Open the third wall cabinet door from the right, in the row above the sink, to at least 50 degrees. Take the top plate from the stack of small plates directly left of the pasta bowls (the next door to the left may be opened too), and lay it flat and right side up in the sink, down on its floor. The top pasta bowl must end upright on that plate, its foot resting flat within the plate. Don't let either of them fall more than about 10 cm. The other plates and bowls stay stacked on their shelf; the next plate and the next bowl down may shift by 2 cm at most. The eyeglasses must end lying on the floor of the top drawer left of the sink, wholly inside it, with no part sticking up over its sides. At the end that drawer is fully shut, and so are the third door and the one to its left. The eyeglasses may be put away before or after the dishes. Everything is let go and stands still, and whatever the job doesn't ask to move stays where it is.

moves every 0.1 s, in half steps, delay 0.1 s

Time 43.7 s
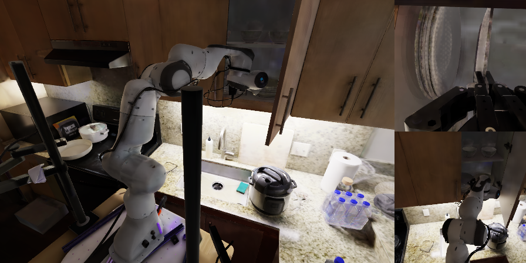C529 R565566540492521597495402521006e472539409

R538470466505534509494
R530486469503530508494
R529492473503528508494
R528490475504528506494
R525488478504524506494
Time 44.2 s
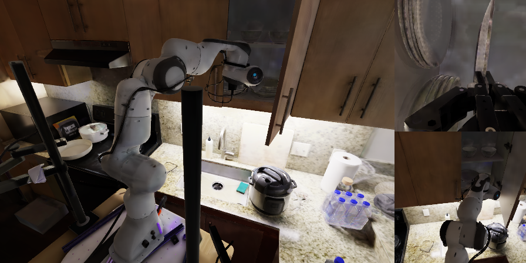C529 R573561532514521597500402521006e467535404

R517488485504518506494
R514486488505514504494
R515488491505512504494
R515488491505512504494
R515486491505514504494
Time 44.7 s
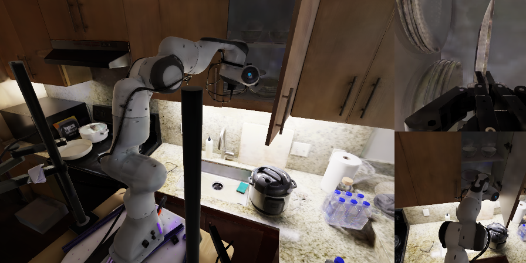C529 R576560529523521595503402521006e466534402

R515486491505514504494
R510486496505512504494
R504488500505508504494
R503488503505504504494
R501490503505502504494
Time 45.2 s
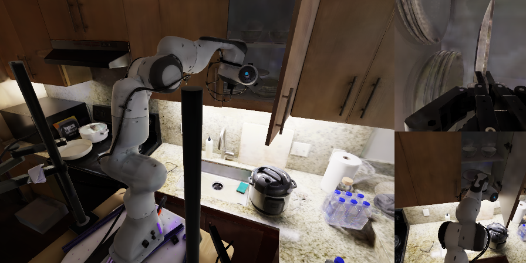C529 R578559527528521594504402521006e465533402

R503490503505502504494
R503490503
R502490505
R502492505
R503494503
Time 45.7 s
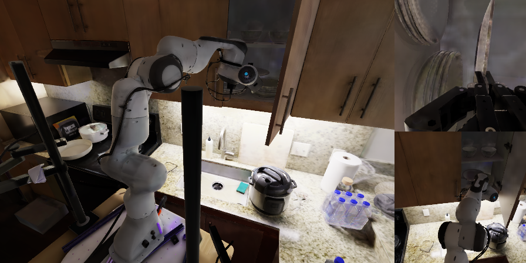C529 R578559527529520594506402519006e465533402

R503496503
R503496503
R503496503
R504496502
R504498502
R504500502
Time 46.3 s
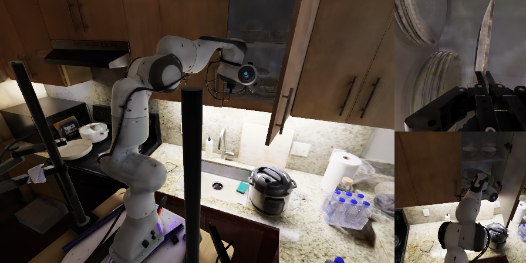C529 R578558527529520594506402519006e465533402

R504502502
R504502502
R504502502
R504502502
R504502502
R504502502
R504502502
R504502502
R504502502
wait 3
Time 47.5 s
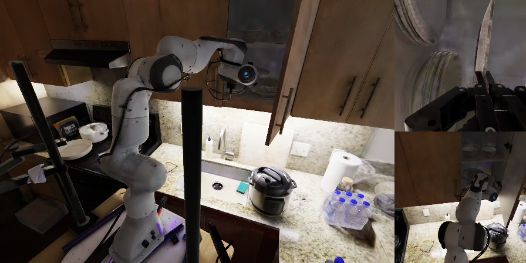C529 R578558528529520594506402519006e465533401

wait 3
R488502473
R476504444497500501494
R473504441
R459504422496498500494
R446506407494496499494
R439512394492494499494
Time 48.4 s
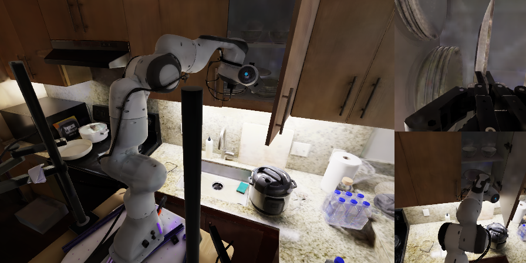C529 R578558522530520593508402518006e464532398

R440512407492494499494
R437514404492494499494
R434518400492494499494
R432520393492494499494
R440518407494494499494
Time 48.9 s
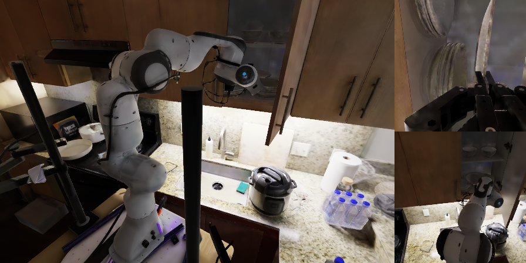C529 R573558508530523593508403521006e458528386

R436518405494494499494
R435518403494492499494
R431520397492492499494
R438518411493494501494
R432522410495492502494
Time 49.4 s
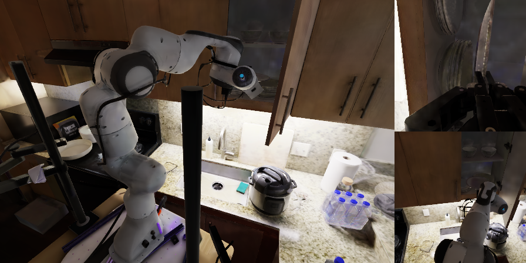C529 R567559493530526592507403524006e451526373

R427528410494492504494
R421534405492490503494
R428530419494490504494
R421538425492488503494
R413546428491486505494
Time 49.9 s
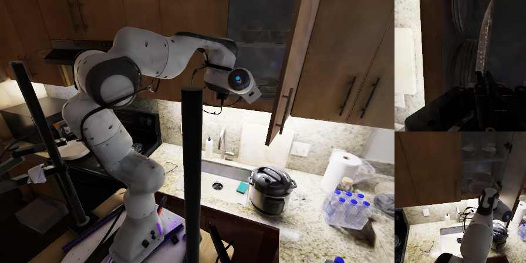C529 R560562478529529591507404529006e443527360

R408556426490484504494
R417548439491486505494
R414554446491484505494
R408562455490482504494
R403574457488482503494
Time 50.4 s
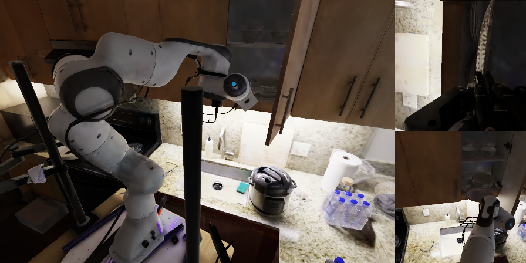C529 R552570468524535590507406535006e436529352

R413564463490484504494
R413568470490482504494
R412574476488482503494
R408582481488480503494
R420570483490482504494
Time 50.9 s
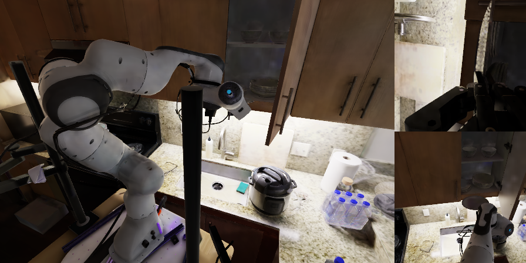C529 R543580465518542589506409541006e432531348

R419572487488480502494
R419576487488480502494
R413584489487478501494
R424570489489480500494
R424572489489480500494
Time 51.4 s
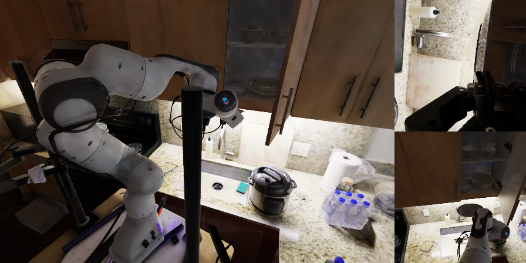C529 R533593465510549587504413549006e430532347

R421574491489480500494
R416584493487478499494
R425570492490480498494
R426574495492480499494
R429580498491480501494
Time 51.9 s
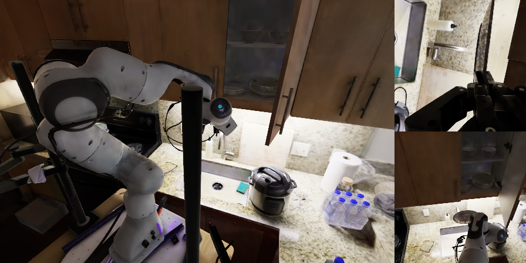C529 R524606464504555583501417555006e430532347

R427590504489480500494
R435576505491484501494
R440580507494486499494
R443584511494488499494
R443594513494488499494
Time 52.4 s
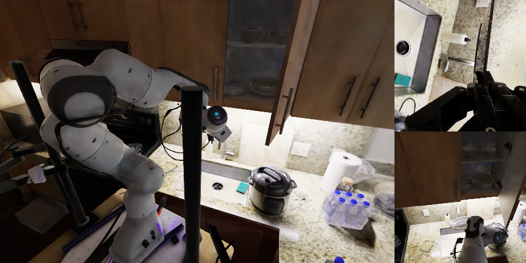C529 R516619465497560580497420560006e433531349

R450580509494488499494
R454584511494490499494
R458586512494490499494
R455594514494490499494
R461582510496490500494
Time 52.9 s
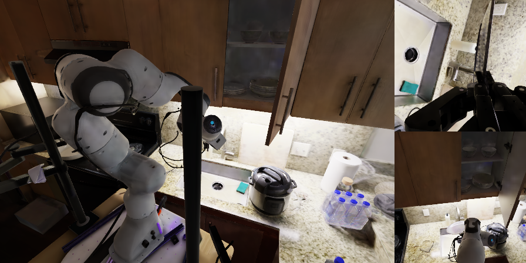C529 R511633469494564577495423564006e440528356

R467584512496492500494
R472586514496494498494
R476592520497496497494
R481578518497494497494
R485582520496496498494
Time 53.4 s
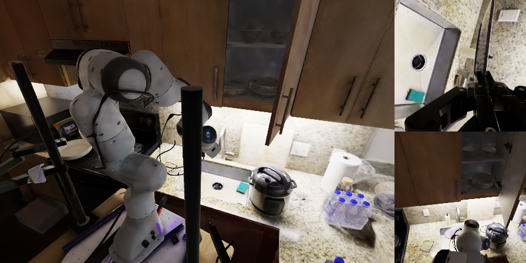C529 R505650472493566575495425566006e448526370

R488584523
R486590527499496497494
R486576522
R486580522498496499494
R486582527
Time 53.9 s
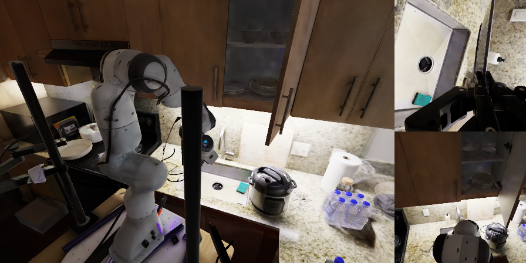C529 R505663475494568573495427568006e455527386

R486590529
R484576523
R484582523499496497494
R485584526
R486588529499496497494
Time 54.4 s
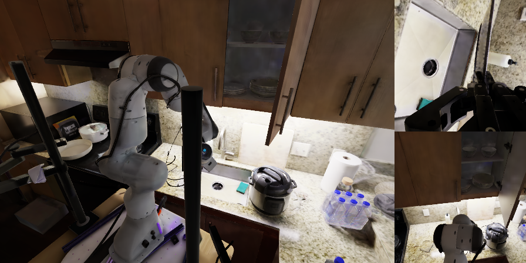C529 R504678480494568573497427568006e461533403

R486574522
R488578523
R489580526499496497494
R492586529
R491572522
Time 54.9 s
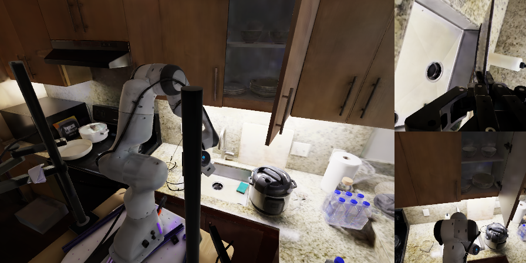C529 R504694487495569572497428569006e466543419

R492576523497496497494
R495578526
R496584531e520568561
R494570525e516556548
R498572525
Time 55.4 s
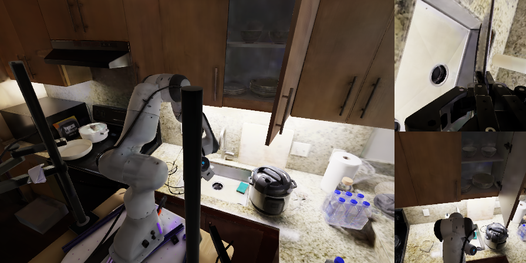C529 R504707492495570571498429570006e469553430

R504574528502498496494
R509580530
R508566523
R509570525
R512572529
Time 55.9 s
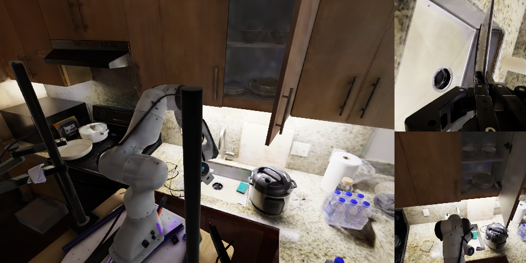C529 R505722500496570571498429570006e471567440

R514578534
R511564526
R510568528
R512572529
R516578535
